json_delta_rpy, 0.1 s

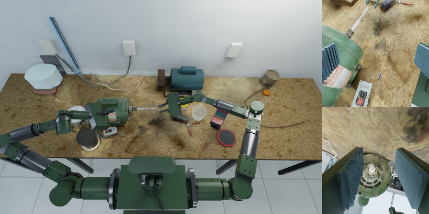R 541 -37 95, 6 78 -62, -96 -13 -26, 34. L 381 233 258, 33 -63 -70, -88 -47 0, 86. Camera -105 -18 1169, 52 -2 -85, 1 -100 2

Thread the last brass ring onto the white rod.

{"right": {"position": {"x": -13.5, "y": -1.3, "z": -4.6}, "rotation": {"roll": -4.3, "pitch": -3.7, "yaw": 6.7}, "grip": 0.38}}
